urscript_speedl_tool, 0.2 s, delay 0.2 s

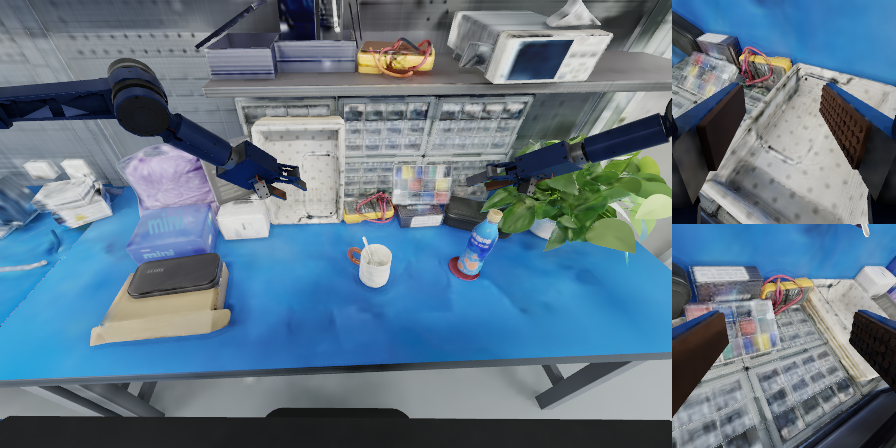R 332 373 534, -56 68 46, -82 -43 -38, 74. L -103 383 528, 48 74 47, -86 51 8, 51. Base. Camera 644, 0 68 73, 100 0 0

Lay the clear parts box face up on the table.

speedl(in_tool([0.000, 0.000, 0.000, 0.00, 0.00, 0.00]), a=5) # right
rq_move(1) # right
speedl(in_tool([0.049, -0.253, 0.159, -0.08, -0.14, 0.35]), a=5) # left
rq_move(30) # left
set_base([0.000, 0.000, 0.00])
